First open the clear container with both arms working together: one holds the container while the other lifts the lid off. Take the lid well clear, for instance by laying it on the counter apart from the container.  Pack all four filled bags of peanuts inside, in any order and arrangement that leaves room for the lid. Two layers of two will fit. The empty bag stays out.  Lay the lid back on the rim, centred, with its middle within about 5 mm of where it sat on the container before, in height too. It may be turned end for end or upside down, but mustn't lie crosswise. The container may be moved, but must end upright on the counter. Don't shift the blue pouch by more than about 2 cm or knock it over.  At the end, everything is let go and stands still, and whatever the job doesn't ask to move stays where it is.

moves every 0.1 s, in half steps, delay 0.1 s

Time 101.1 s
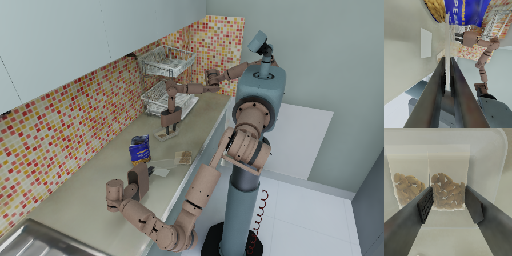C534 R464734578492599511579500562047e536653594 L452705462525533591498406535005e486661346

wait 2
R500502500498500501514
R500500500500500500510
R501500502
hold
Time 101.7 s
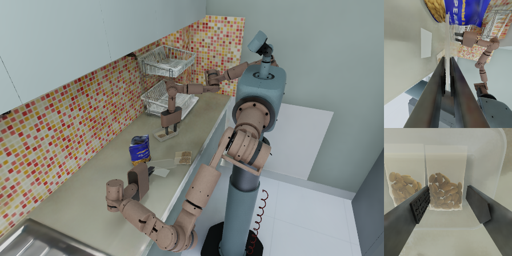C534 R464734578492599511579500562058e536653594 L452705462525533591498406535005e486661346

hold
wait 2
R500488500
R500476500
R500470500
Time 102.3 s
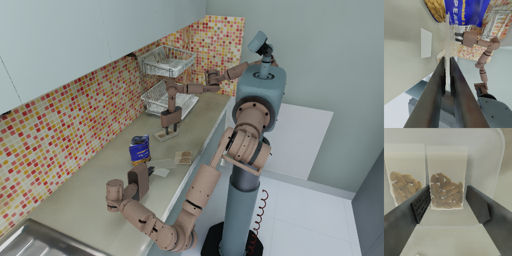C534 R464733578492599511578499562058e536653594 L452705462525533591498406535005e486661346

R500470500
R498470501
R498470501
R498470501
